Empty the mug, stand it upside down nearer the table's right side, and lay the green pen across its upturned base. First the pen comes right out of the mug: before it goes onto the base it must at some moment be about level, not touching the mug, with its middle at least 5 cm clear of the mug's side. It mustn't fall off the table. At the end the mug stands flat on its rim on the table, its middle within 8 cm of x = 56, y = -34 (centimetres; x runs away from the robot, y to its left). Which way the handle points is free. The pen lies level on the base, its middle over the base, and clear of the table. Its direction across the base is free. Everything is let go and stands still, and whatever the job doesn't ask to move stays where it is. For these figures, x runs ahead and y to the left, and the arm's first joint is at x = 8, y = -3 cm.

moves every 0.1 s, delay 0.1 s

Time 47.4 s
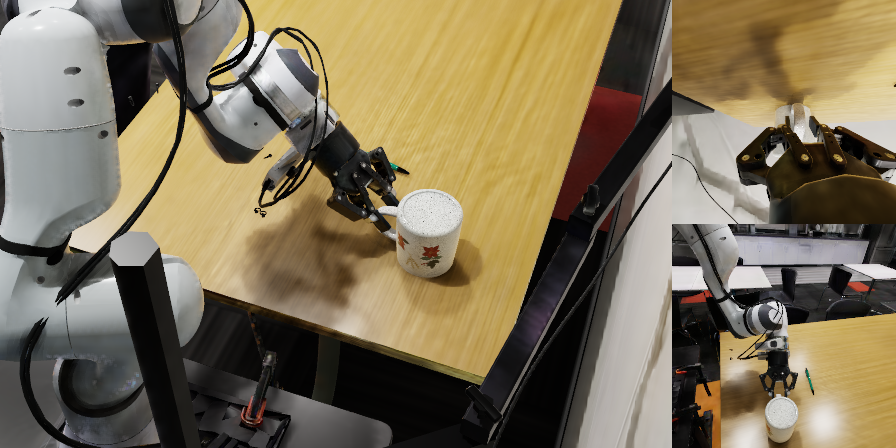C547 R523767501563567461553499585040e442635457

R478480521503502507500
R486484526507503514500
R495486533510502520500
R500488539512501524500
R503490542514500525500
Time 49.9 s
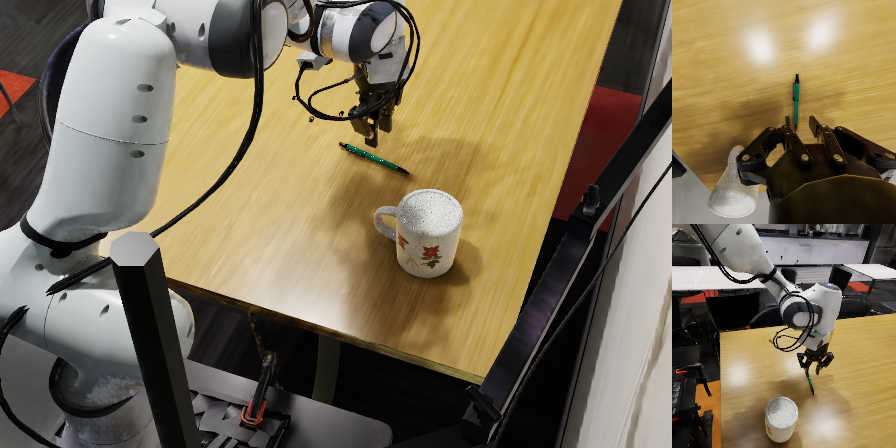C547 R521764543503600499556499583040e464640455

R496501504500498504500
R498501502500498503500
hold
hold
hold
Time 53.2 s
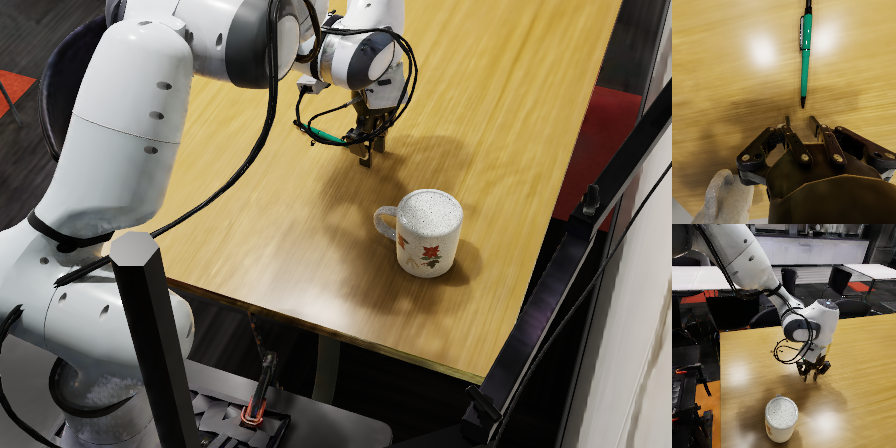C547 R519778546499600500554500584040e467648460

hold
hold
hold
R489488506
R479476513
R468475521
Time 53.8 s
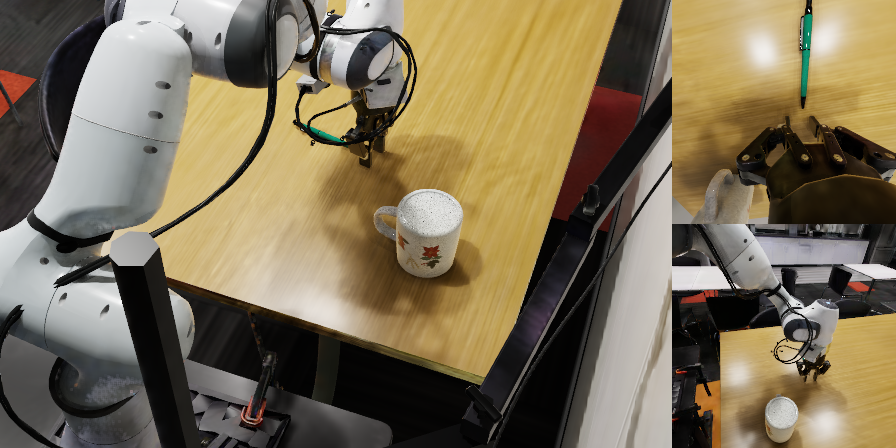C547 R517778547500600500554500584040e465647461

R462477524499500500500
R462483522
R474489513
R481497509
R487501506
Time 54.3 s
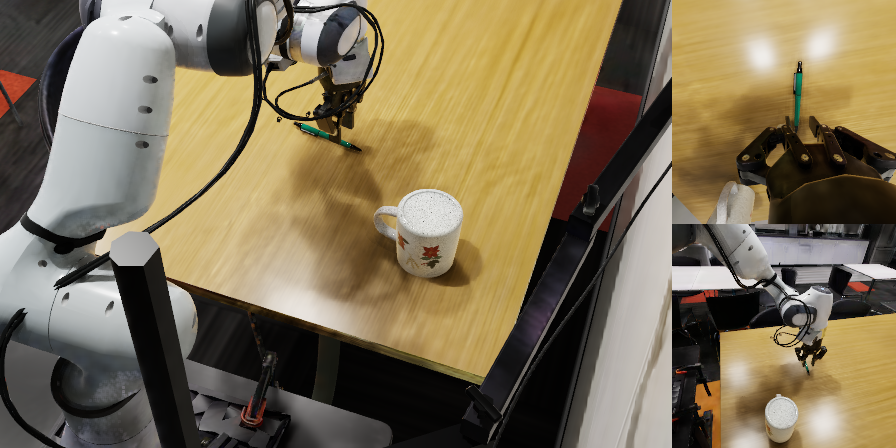C547 R504773556500600502553498585040e460646463

R488504506
R489505507
R490506508498500500500
R493505507
R497505505
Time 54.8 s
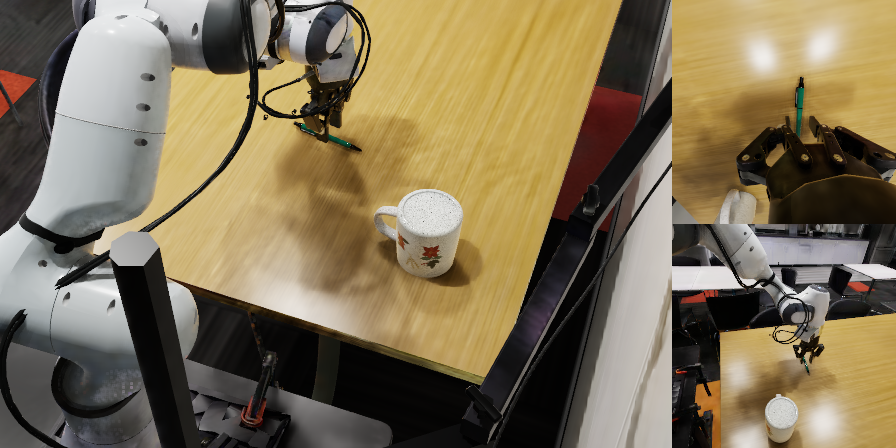C547 R499775558500600501552499585040e458647464

R500506503
R502508502
R502509502
R502507503
R503504504
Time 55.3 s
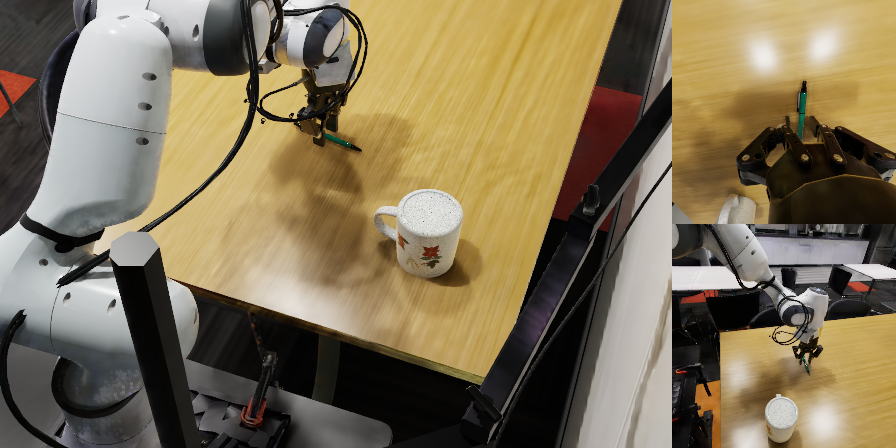C547 R499778558500600500552500586040e458649465

R503502504
R503500504
R503499504
R503499504
R502500503
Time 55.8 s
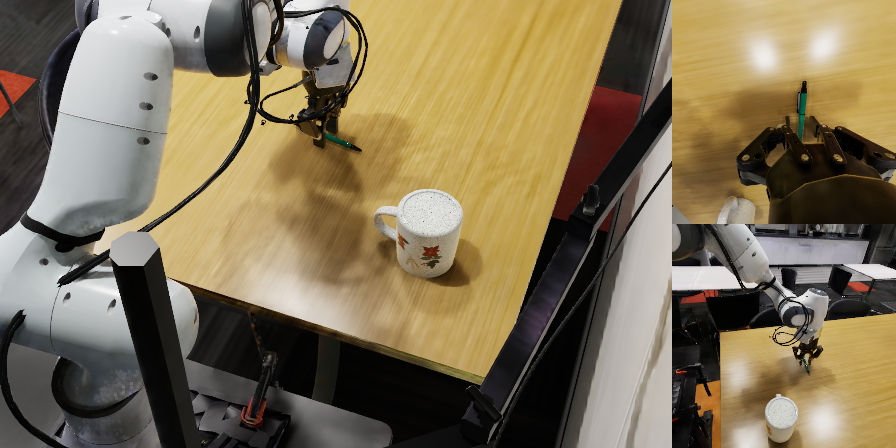C547 R499778559500600500552500585040e458650466

R502501501
hold
hold
hold
hold
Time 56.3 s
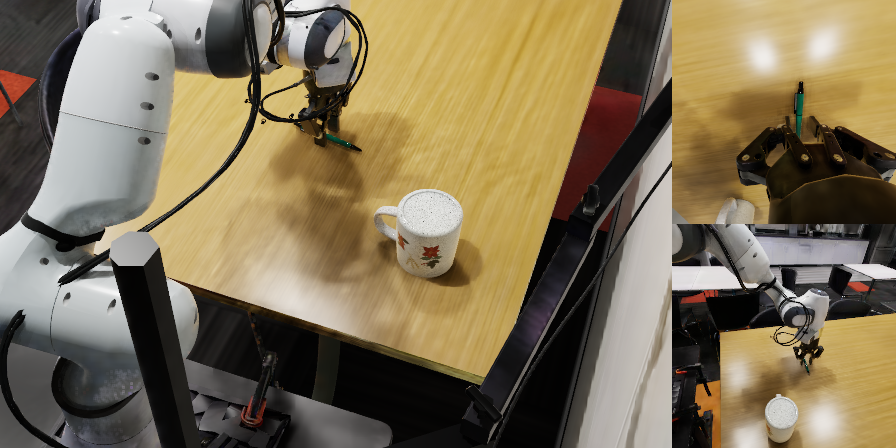C547 R499779559501600500553500585040e459650466

hold
R499499499
R498499499
R498499499
R498499499
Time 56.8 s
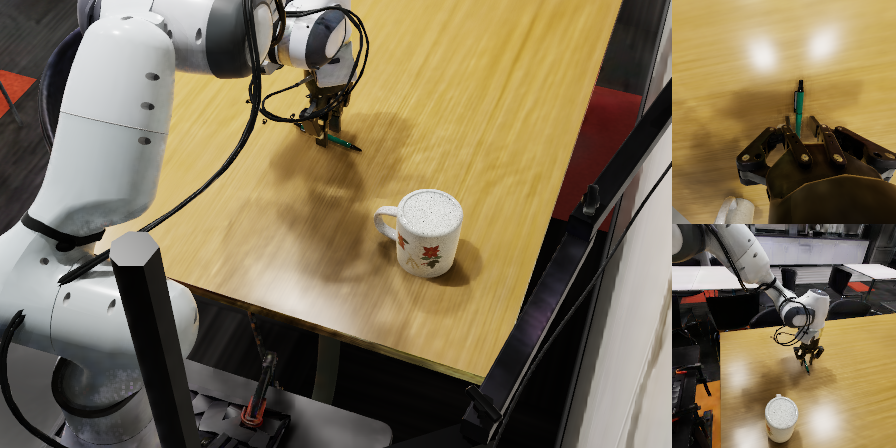C547 R500778559501600500553500585040e459650466

R498499500500500501460
R498499500500500501460
R499499500500500501463
R499499500500500500473
R500499500500500500483
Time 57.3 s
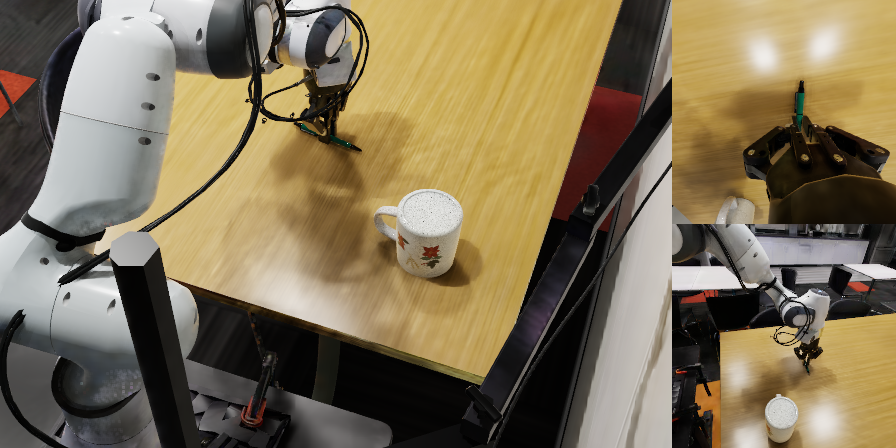C547 R499778559500600499553500585011e459650466

R499499500500500500489
R500499500500500500489
R500499500500500500489
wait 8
R503482493
R507465487
R516453469
R524447451
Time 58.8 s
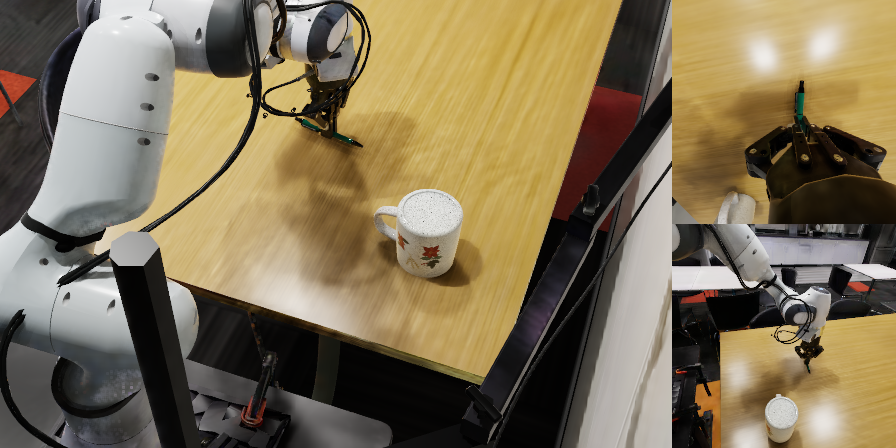C547 R501772559500600500554500584011e459647463

R526455442
R523464440
R518473443
R510482455500497500490
R510485458500497500490
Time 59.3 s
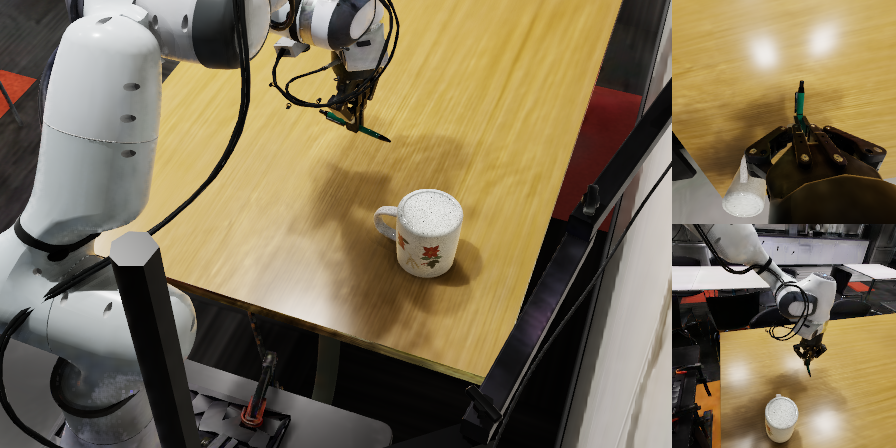C547 R512758541500600499555501583011e460634451

R512485458501497500490
R516484455501497500490
R514485461501497500490
R515485461501497499490
R515485459501497499490
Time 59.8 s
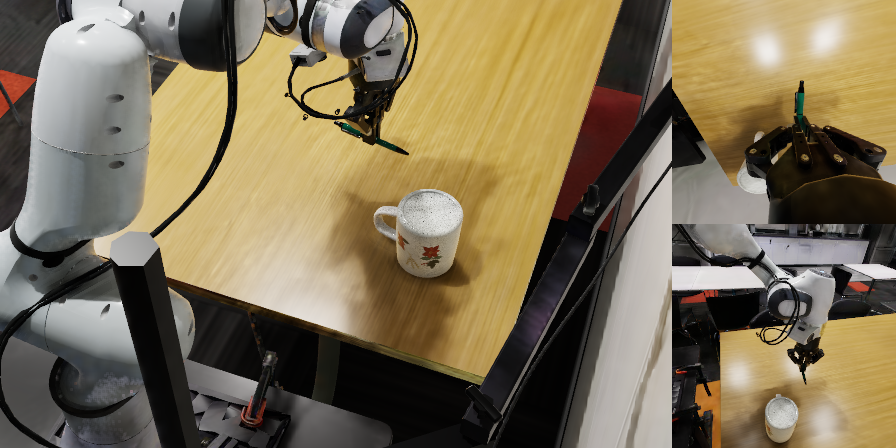C547 R519753528500600498556502583011e460628443

R516485456501496499490
R513487462502496500490
R514488461502497500490
R516488459502497500490
R518488456502497500490
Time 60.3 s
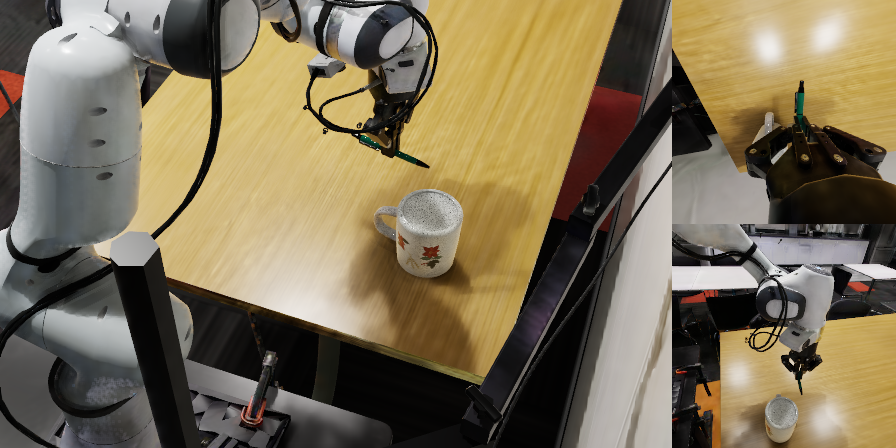C547 R525749516499600498555502583011e460624436

R514490463502497499490
R514491462502497499490
R514492461502497499490
R516493459502497499490
R515495463502497499490
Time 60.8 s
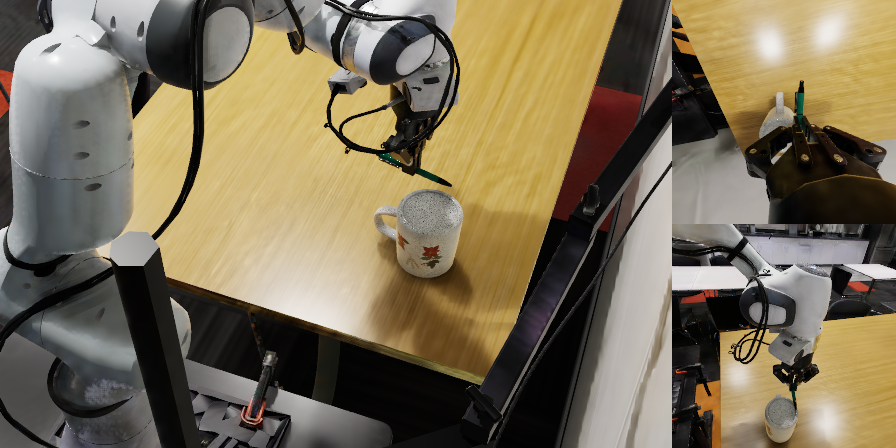C547 R532746502499600498555502583011e459621430

R513500468502497499490
R510505474502497499490
R508509479502496499490
R508509483502497498490
R507508487502497498490
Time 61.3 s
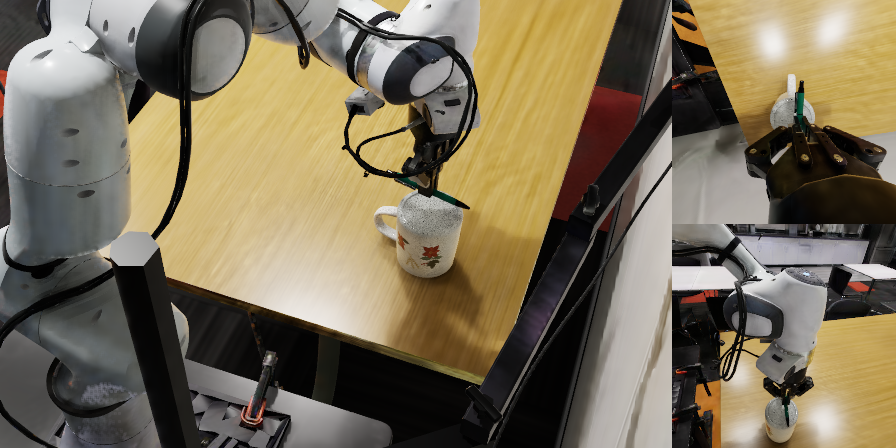C547 R537747492498600498555503583011e460620427

R507507489502497498490
R505505493503497498490
R504507495503497498490
R503509497503497498490
R503511498502497498490
